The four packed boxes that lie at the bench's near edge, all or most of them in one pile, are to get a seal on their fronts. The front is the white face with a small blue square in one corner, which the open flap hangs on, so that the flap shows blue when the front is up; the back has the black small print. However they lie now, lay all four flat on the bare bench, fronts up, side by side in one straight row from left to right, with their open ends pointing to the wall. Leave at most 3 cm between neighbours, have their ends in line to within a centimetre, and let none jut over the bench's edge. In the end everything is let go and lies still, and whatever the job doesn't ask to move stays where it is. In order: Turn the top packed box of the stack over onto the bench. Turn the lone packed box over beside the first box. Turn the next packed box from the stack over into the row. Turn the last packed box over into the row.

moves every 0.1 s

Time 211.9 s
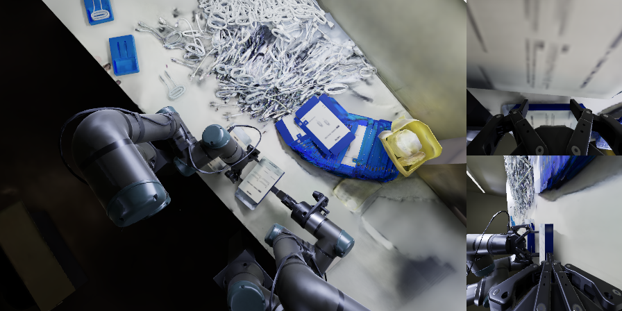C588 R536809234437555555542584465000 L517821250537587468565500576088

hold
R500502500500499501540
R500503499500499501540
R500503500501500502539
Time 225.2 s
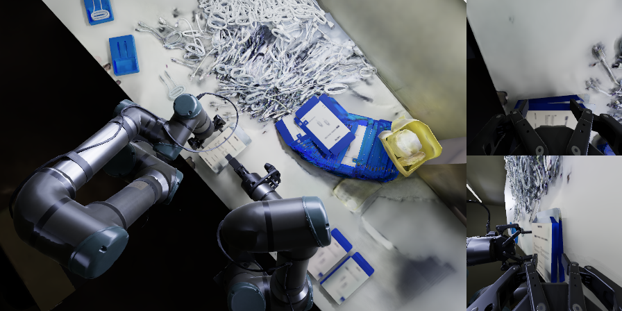C588 R497811261446557562538582458055 L481816279517597480575501566088

R497505502 L513501484
L513500486
L513500487
L508499492
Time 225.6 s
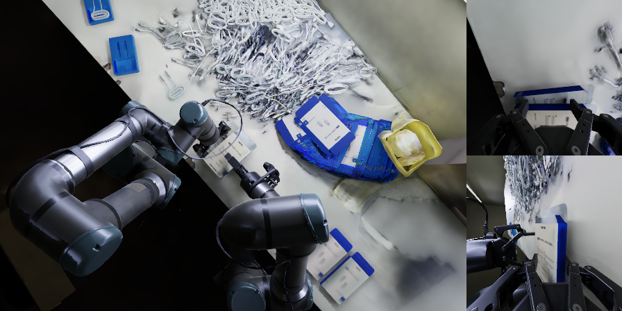C588 R496812262446557562538582458055 L485816274516597480575501566088

L503500496
L500500501
hold
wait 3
R499491501500501500460 L496498504498498498500
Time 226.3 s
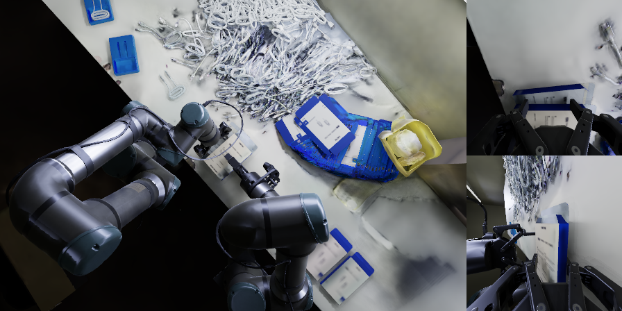C588 R496812261446557561538582458054 L486816274517597480575501566088

R498483502500501500460 L491496508496497495500
R498475503500500500460 L484493515492495492500
R498475503500500500461 L481492519491494490500
R499477501500500500474 L480492520490493490500
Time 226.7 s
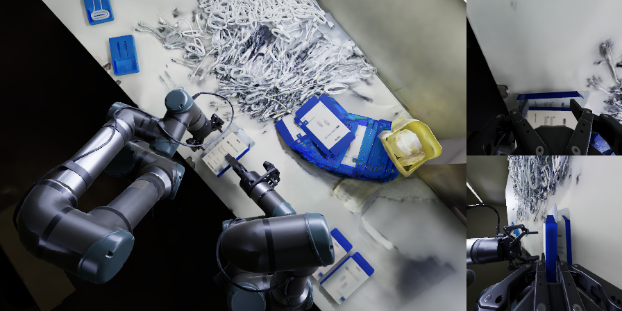C588 R496804262446557561538582457021 L480814279527592473571500571088

R500481500500500500478 L482493517492494491500
R500479500501500500480 L486495512493496493500
R500476501501500500480 L490496510495497495500
R500482501501500500480 L495498505497498497500
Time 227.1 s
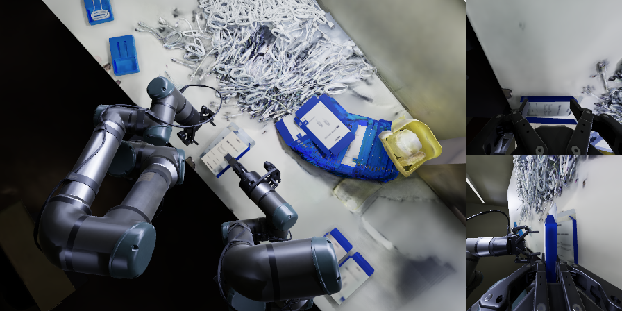C588 R495797262446557562538582458020 L475812283537587467567500575088

R500492501 L498498503
R500499500
hold
hold
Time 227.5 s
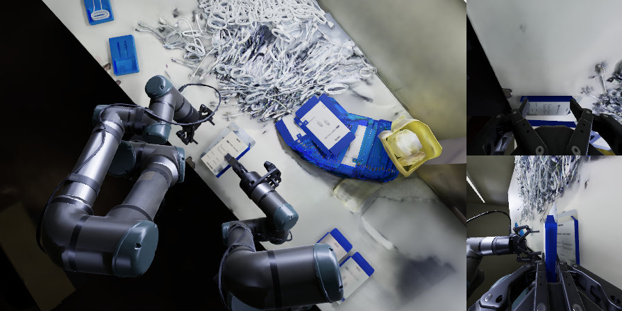C588 R495796262446557562538582458020 L475812284537587467566500575088

hold
R507495495496500497490
R513492490493500494490
R524484481488500488490
R529482476485500485490
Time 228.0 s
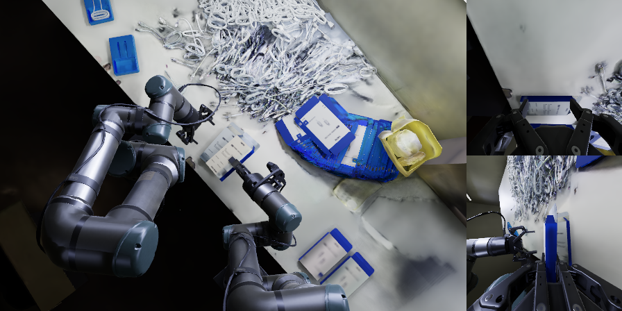C588 R501793257451568555546573449020 L475812284537587467566500575088

R536476471482500483490
R538475470481500482490
R543474465478500480490
R547473461476500477490
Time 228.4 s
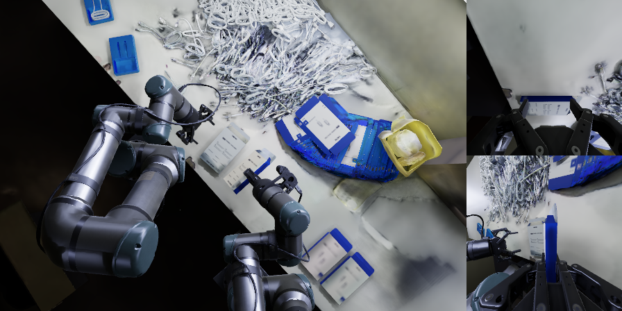C588 R515785245470589534560545434020 L475812284537587467566500575088

R549477457474500476490
R550482455474500475490
R549492453473500475490
R548497453473500475490
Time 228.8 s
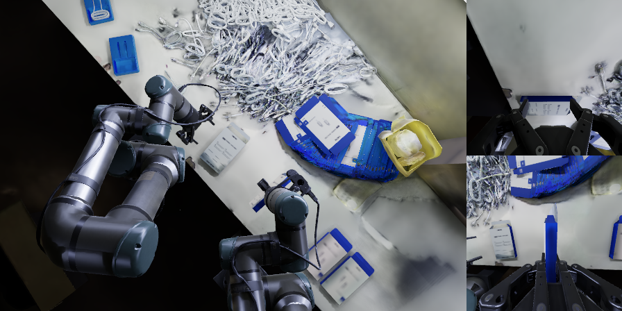C588 R533780229500600501567500426020 L475812284537587467566500575088

R546507452472500475490
R545513451472500475490
R544524449472500475490
R543529449473500475490
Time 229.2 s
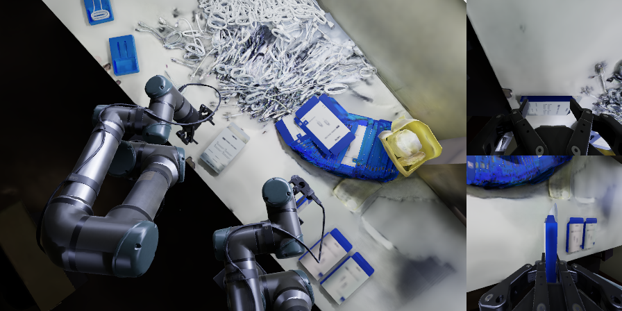C588 R549785211530589467560455434020 L475812284537587467566500575088

R542535448472499475490
R542534448472499475490
R533536459478500480490
R525538469484500485490
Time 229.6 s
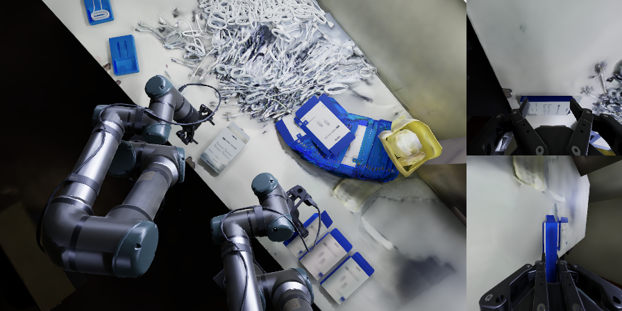C588 R562798194552563443543423453020 L475812284537587467566500575088

R512534486493500492490
R506528492496500496490
R501515499
R501507499
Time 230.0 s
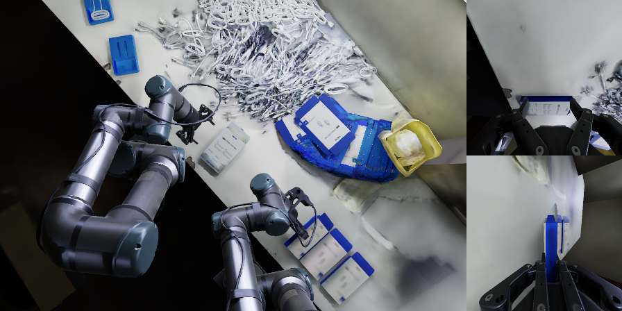C588 R565807191555558440539418457020 L475812284537587467566500575088

hold
hold
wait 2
R500503500500500500535
R500506500500500500535
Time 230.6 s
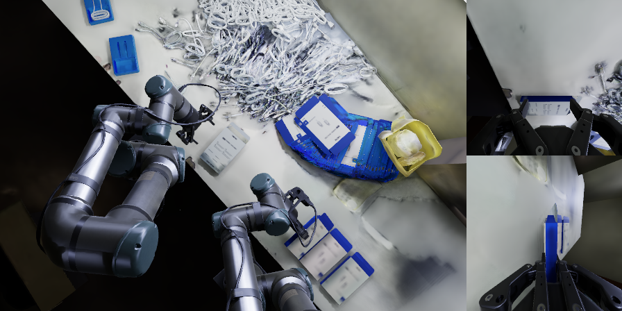C588 R565807191555558440538418457024 L475812284537587467566500575088

R500509500500500500535
R500511499500500500525
R499510501500500500514
R497509502
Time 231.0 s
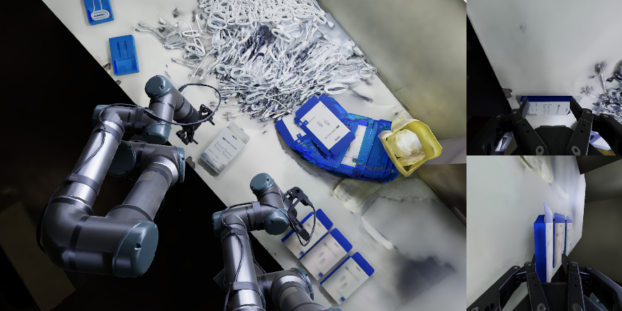C588 R565811192555558440539418457054 L475812284537587467566500575088

R492504509
R487502514
R483498519
R481496519
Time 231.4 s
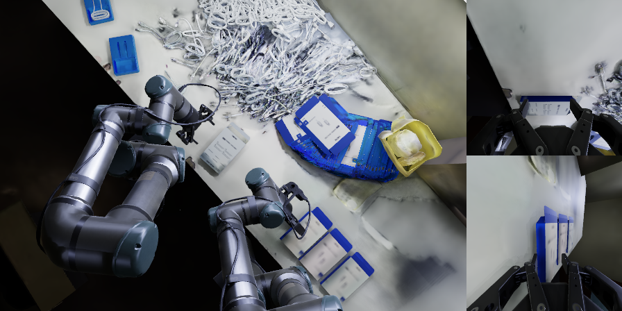C588 R560811197555558440539418457054 L475812284537587467566500575088

R482478519501500501500
R484462517502500502500
R479452526510499510500
R473455536516498517500
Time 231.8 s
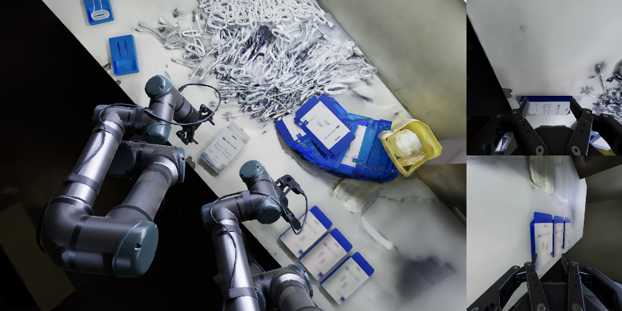C588 R553799205552565444544424453055 L475812284537587467566500575088

R467461545523498524500
R467466546524498525500
R466476545525498525500
R465483544525498525500
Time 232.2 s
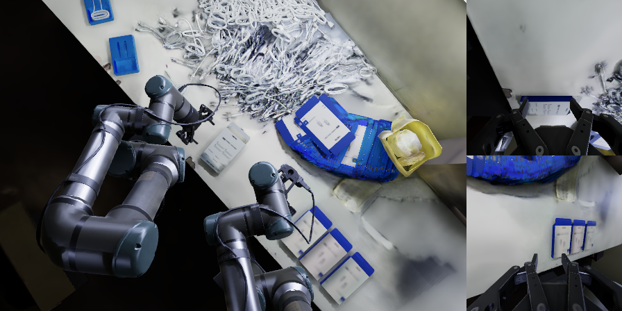C588 R541788221529591469564458436055 L475812284537587467566500575088

R463496543525498525500
R461504541525498526500
R459515539525498526500
R459521538525498526500
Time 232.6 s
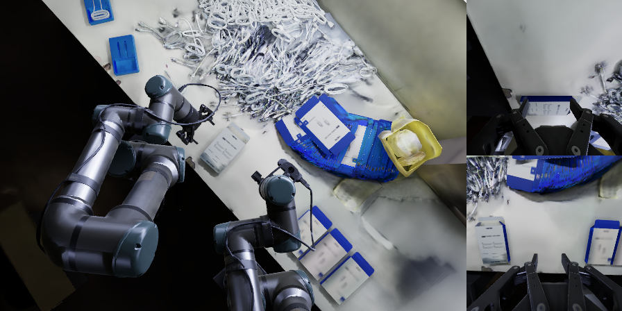C588 R527790236498600501572502431055 L475812284537587467566500575088

R458530536524498525500
R457535535524498525500
R462534529520498522500
R468531525518498518500
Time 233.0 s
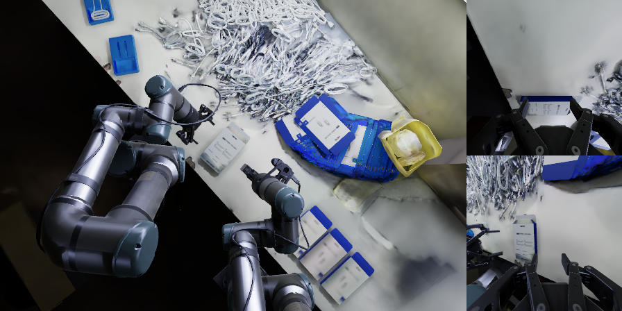C588 R513801249469591528567542439055 L475812284537587467566500575088

R478522517512499512500
R484516511508500509500
R493507505503500505500
R497504501
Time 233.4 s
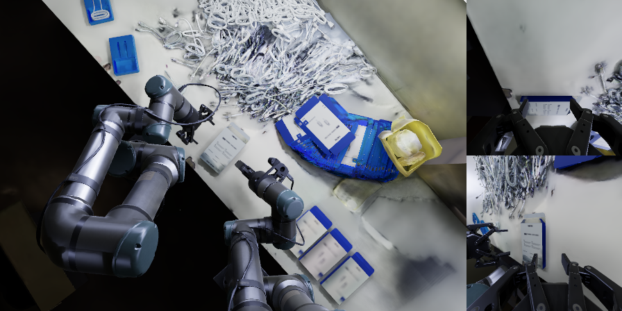C588 R508806253460584537563555444055 L475812284537587467566500575088

hold
hold
hold
R496505502500500500460 L503506498
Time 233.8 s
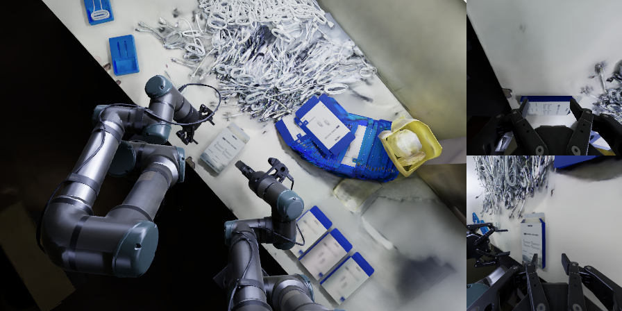C588 R508807253459584537563555445054 L475812284537587467566500575088

R493510505500500500460 L505511496
R490518508500500500460 L508517492
R490520509500500500461 L509518491
R490520510500500500475 L509518490
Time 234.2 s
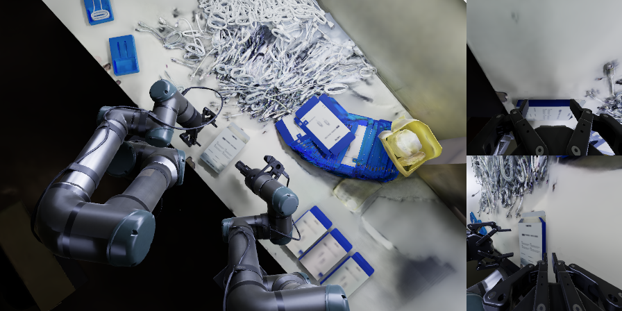C588 R505812255459584537563555445006 L478817282537587467566500575088

R490518509500500500487 L508516492
R493514507 L507510493
R494510505 L507505493
R495505505 L505501494
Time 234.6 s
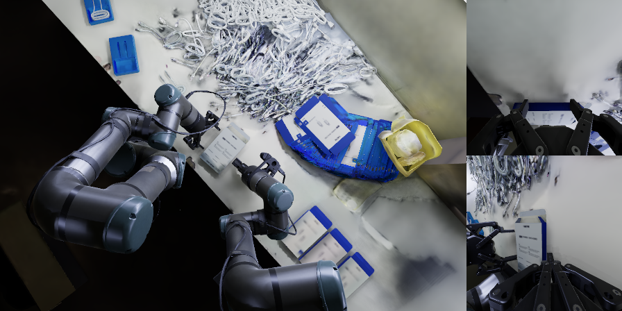C588 R502817258459584537563555445000 L480821280537587467566500575088

R492503506 L504501496
R493501506 L502501498
R494501505 L501501498
R498500503
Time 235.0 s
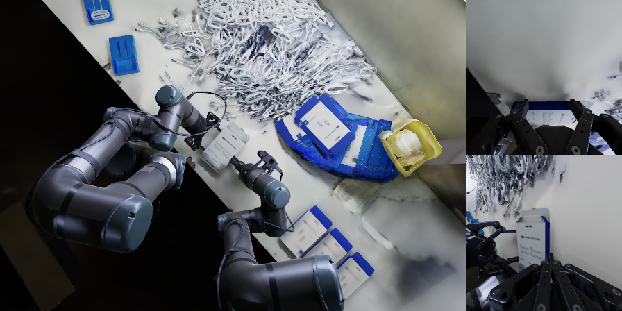C588 R500818260459584537563555445000 L481821279537587467566500575088

R499500502
hold
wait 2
R499498501501500501500
R499497501502500502500
